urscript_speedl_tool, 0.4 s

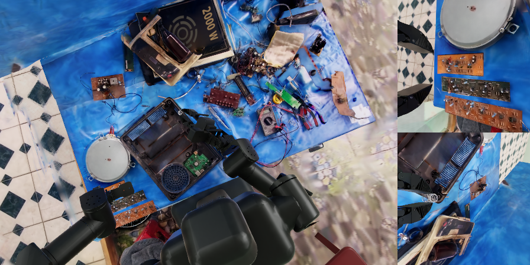R -65 1281 181, -68 51 53, 37 -39 84, 17. L -399 1291 -171, -25 96 -11, 37 -1 -93, 59. Camera 1401, 0 100 8, 100 0 0

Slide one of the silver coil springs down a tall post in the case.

speedl(in_tool([0.045, -0.052, 0.074, 0.15, 0.19, 0.47]), a=5) # right
rq_move(226) # right
speedl(in_tool([0.000, 0.000, 0.000, 0.00, 0.00, 0.00]), a=5) # left
rq_move(99) # left
